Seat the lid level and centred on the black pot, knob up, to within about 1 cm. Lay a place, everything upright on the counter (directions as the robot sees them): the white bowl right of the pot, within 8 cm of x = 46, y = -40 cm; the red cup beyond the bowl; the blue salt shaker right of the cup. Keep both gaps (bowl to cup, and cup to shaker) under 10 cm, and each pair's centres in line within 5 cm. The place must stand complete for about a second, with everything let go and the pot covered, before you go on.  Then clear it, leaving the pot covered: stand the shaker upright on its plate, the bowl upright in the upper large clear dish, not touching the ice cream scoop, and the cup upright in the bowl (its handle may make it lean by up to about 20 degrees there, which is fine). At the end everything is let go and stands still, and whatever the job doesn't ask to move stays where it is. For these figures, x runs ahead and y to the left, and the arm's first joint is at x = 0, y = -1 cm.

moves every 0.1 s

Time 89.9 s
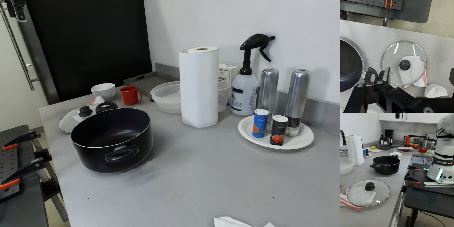C526 R387495410481598508430481569088e322422313

R501509504500500500484
R502518508500501499484
R504538518500501498487
R506555526500502497500
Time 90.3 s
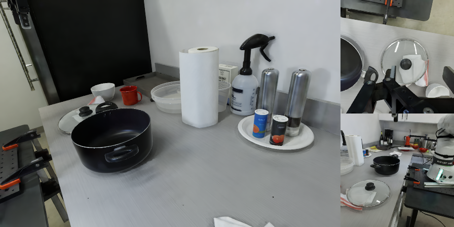C526 R388500413483598509430482569072e324421315

R506571533499503497500
R506580537499505496500
R506584539499506496500
R506585539499506496500
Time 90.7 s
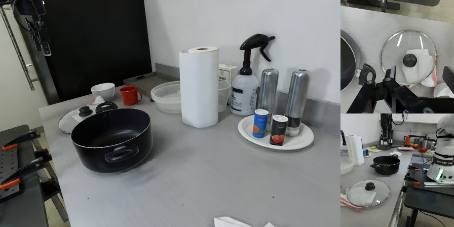C526 R391523422489599509432486572072e332415326

R506584540499506496500
R507584541500507496500
R508585542500506496500
R509586542499506496500
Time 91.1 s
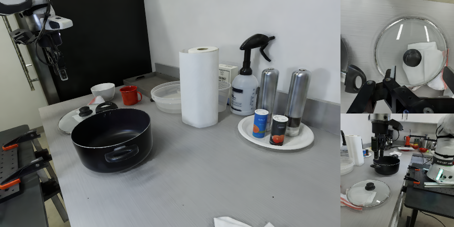C526 R392544432495599510435489575072e345412343

R510580538498505497500
R510573538499505498500
R510558534500504499500
R509546528501503500500
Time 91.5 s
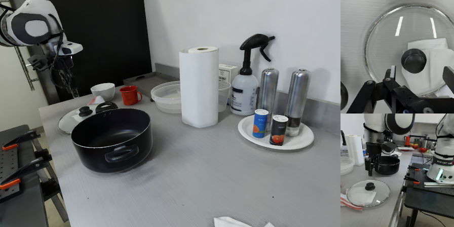C526 R394568441499600508437493577072e365417366

R508532520
R507522514
R505512510
R503505507
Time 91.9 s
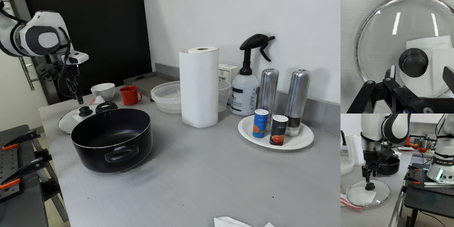C526 R395575444498600508438492578072e372421373

R503501505
R503499504
R503498504
R503498503
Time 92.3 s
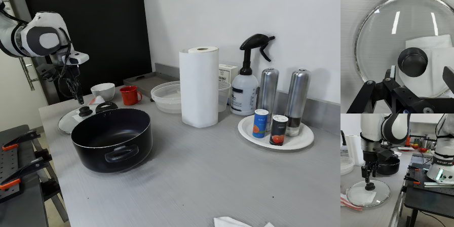C526 R395575445499600509438492578072e372422374

R503499503
R502499502
hold
hold
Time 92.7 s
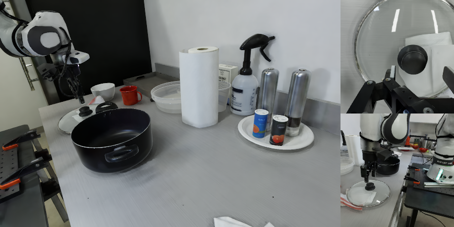C526 R396575446499600509438493578072e372422374

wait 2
R500509500
R501517501499500499500
R502527502
R502534504
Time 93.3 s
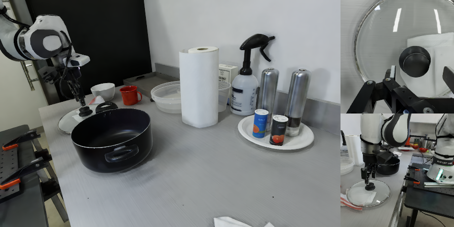C526 R396579445501600508438494578072e374424377

R502533505
R502529505
R502521505
R502514505
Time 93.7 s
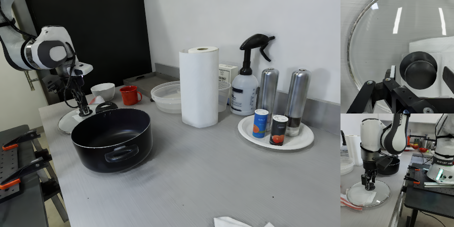C526 R396587446500600508438494578072e377429384

R502508504500500500460
R501503503500500499460
R501501501500500499460
R500500501500500500460
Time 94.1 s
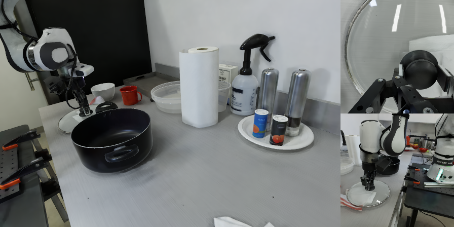C526 R397588447501600508438494578052e377430385

R499501499500500500460
R497503498499500501460
R497503498499500501460
R497503498499500501460
